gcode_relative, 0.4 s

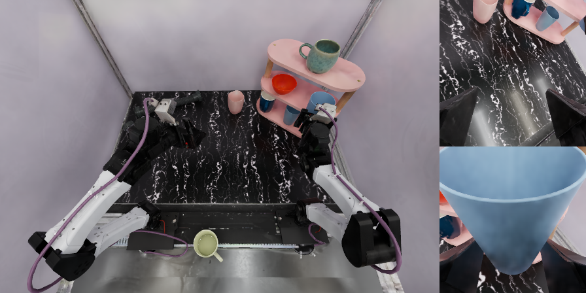R 347 -353 249, 91 -42 0, -42 -91 0, 69. L 246 115 311, 76 -57 -29, -44 -80 41, 87. Camera -136 21 855, 51 0 -86, -2 -100 -2

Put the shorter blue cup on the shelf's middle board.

T1 G91 G1 X8.5 Y-7.2 Z-1.5 A0.0 B0.1 C-0.1 S47.9
